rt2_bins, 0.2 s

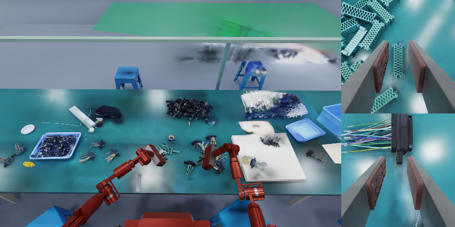R 543 -208 50, 8 47 -88, 96 -27 -6, 23. L 589 39 53, 33 -46 -82, -82 -58 -1, 21. Camera -60 -13 1259, 67 1 -74, 1 -100 0

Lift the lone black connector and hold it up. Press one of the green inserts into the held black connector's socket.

0 128 127 127 128 127 128 193 128 129 127 128 128 128 198
